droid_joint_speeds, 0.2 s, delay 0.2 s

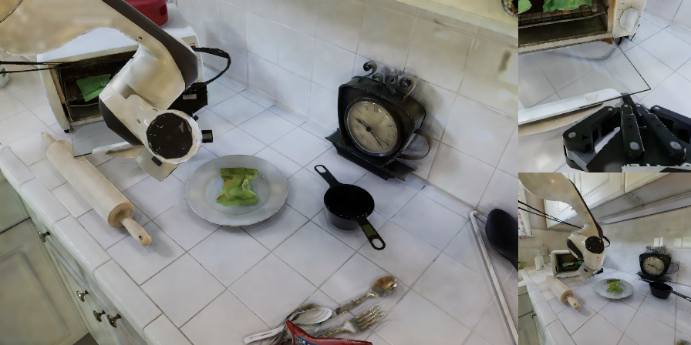R joints 1 26 -3 -120 102 143 45, 660 59 44, 56 56 -61, 70 -71 -1, 0. Camera 124 -555 659, 59 45 -67, 60 -80 0

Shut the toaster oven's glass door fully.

[0.00, -0.02, 0.00, 0.00, -0.03, 0.00, 0.04, 1.00]
